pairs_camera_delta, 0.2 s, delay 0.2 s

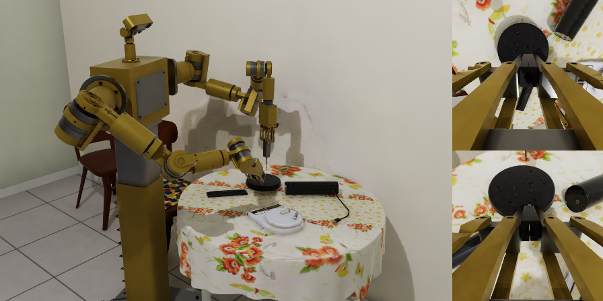R 145 135 1987, 29 42 86, 91 16 -38, 1. L 179 14 2035, 0 95 32, 43 29 -85, 0. Camera 875, 0 -94 -34

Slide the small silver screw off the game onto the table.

R: position x=+1 y=+46 z=-20 rotation rx=-2.1 ry=-0.1 rz=+0.1 grip=-1 | L: position x=+2 y=+2 z=+2 rotation rx=+0.5 ry=+10.5 rz=+3.6 grip=-1
